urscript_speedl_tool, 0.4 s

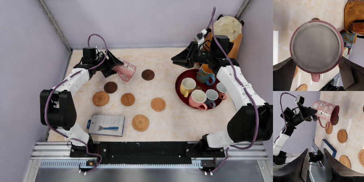R 166 558 483, -82 28 49, 38 92 12, 30. L -136 683 542, 57 55 61, 61 -78 13, 81. Camera 855, -3 87 49, 100 4 0

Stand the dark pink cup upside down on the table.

speedl(in_tool([0.012, 0.094, -0.041, -0.59, 0.01, -0.35]), a=5) # right
rq_move(166) # right
speedl(in_tool([0.092, -0.111, 0.000, 0.52, 0.01, 0.44]), a=5) # left
rq_move(135) # left
